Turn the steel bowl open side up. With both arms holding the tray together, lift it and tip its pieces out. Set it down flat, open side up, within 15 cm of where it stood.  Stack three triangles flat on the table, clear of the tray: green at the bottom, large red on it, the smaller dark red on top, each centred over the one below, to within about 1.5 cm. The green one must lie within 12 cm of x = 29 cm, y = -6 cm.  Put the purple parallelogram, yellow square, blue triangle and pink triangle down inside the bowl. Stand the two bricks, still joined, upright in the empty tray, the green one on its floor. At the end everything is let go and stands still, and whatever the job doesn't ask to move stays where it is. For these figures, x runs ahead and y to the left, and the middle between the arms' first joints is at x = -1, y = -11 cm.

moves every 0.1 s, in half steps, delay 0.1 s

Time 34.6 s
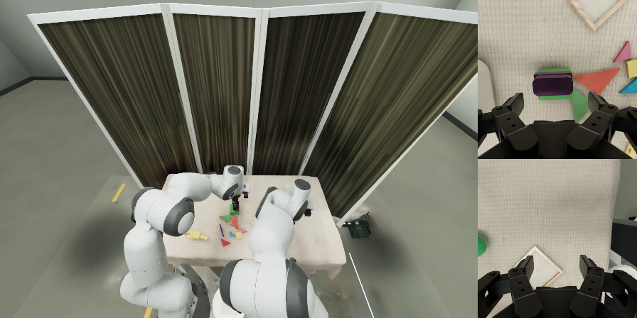C546 R566740362499600500495500400061e513626268 L493761400500600500498500400083e437631320

hold
hold
hold
L500514502500498500500
L500528504500494500500
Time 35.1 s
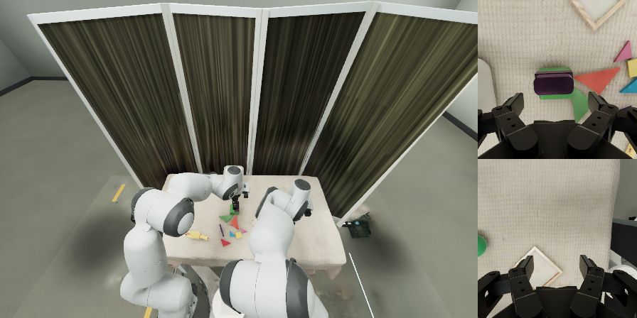C546 R566740362499600500495500400061e513627268 L493761400500600500499500400083e437632321

L502554504
L502568506
L502570504
L502566506
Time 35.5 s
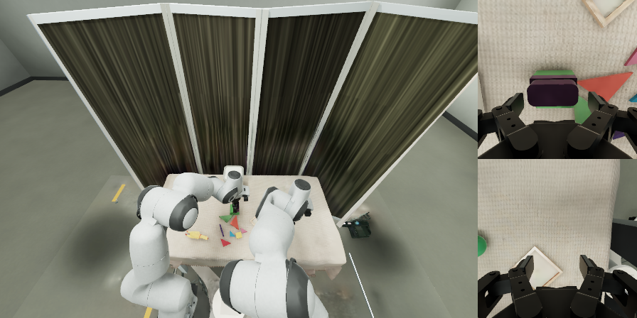C546 R566740362499600500495500400061e513627268 L493772400500600500501500400083e439636326

L502542504
L502524504
L500504504
hold
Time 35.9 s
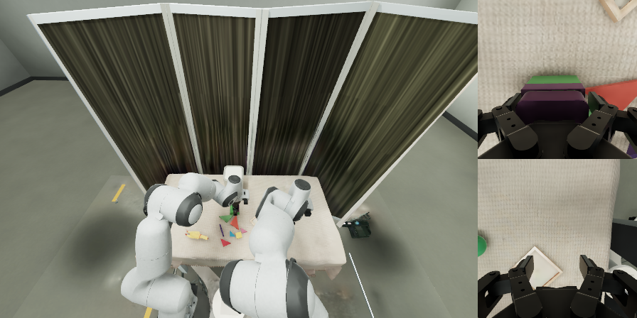C546 R566740362499600500495500400061e513627268 L493780400500600500501500400083e441640331

L500500502500498500460
L500500500498498500460
L502500500498500500460
L502502500500500500460
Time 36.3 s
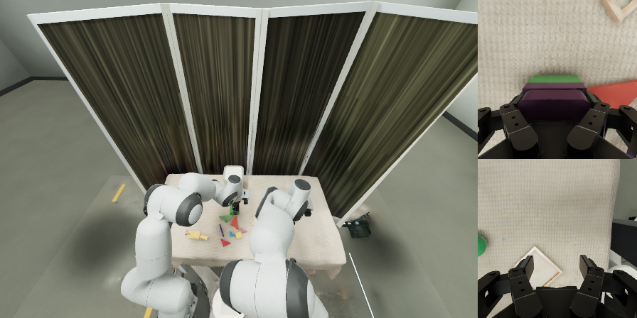C546 R566740362499600500495500400061e513627268 L493780400500600500502500400067e441640331

L502502500500500500460
L500502498500500500460
L500502498500500500460
L500502498500500500460
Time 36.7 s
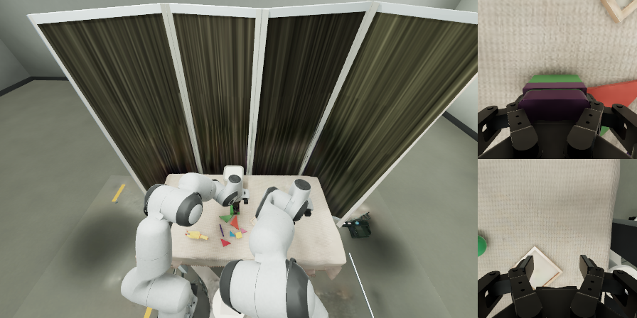C546 R566740362499600500495500400061e513627268 L493780400500600500501500400061e441640331

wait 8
L502492498
L502482498
L516462491500492500490
L530446489500486500490
L563448473500474502490
